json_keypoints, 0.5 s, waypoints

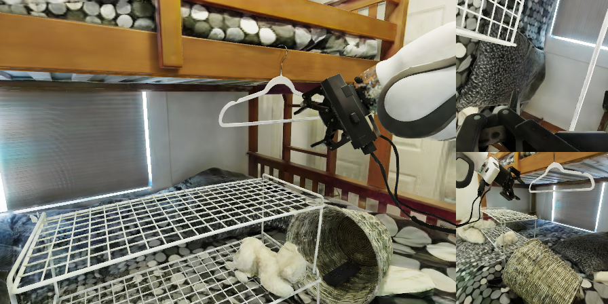R 543 24 508, 86 10 -50, 47 22 86, 88. Camera 82 521 593, 84 -50 -21, -51 -86 -1
{"arm": {"points": [439.4, 11.7, 567.5, 517.5, 12.5, 461.6, 568.1, 35.8, 554.1]}}

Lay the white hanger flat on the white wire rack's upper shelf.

{"arm": {"points": [445.1, -39.3, 572.2, 544.1, -39.0, 485.5, 575.6, -38.4, 588.8]}}
